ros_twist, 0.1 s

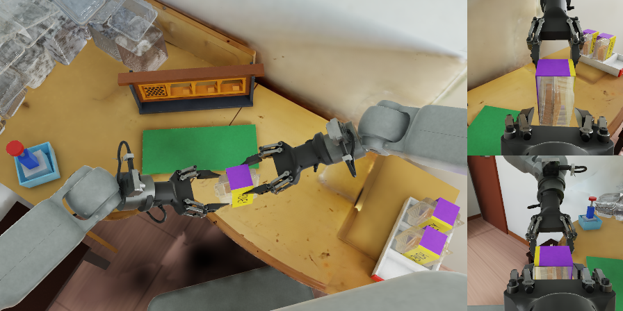R 398 -86 195, 1 90 -44, 100 -1 0, 57. L 400 -36 153, -1 -86 -50, -100 1 0, 67. Camera 115 8 1083, 36 -9 -93, -25 -97 0

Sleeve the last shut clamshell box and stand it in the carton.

right_twist: {linear: {x: 0.000, y: 0.000, z: 0.000}, angular: {x: 0.00, y: 0.00, z: 0.00}}
right_gripper: {position: 0.055}
left_twist: {linear: {x: -0.015, y: 0.103, z: 0.065}, angular: {x: -0.01, y: 0.02, z: -0.01}}
left_gripper: {position: 0.068}
